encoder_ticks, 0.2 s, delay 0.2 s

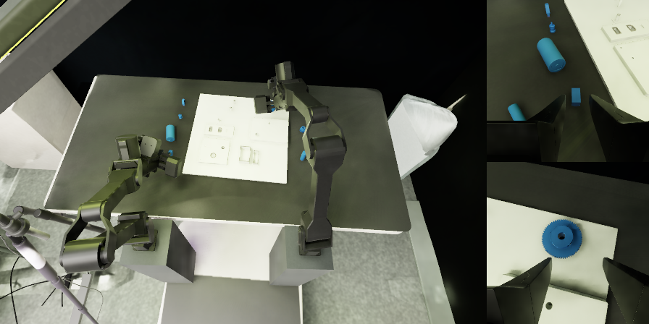R joints 10 117 85 -26 0 0, 496 -160 61, 51 9 -85, 17 -98 0, 52. L joints 7 62 16 3 20 17, 282 226 53, 72 -25 -64, -33 -95 1, 25. Camera -190 -45 887, 47 0 -88, 3 -100 1
2163,3383,3014,1747,2053,2051,52,2125,2755,2231,2081,2276,2243,25

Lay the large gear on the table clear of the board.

2183,3421,3075,1725,2052,2048,53,2125,2755,2231,2081,2276,2243,25
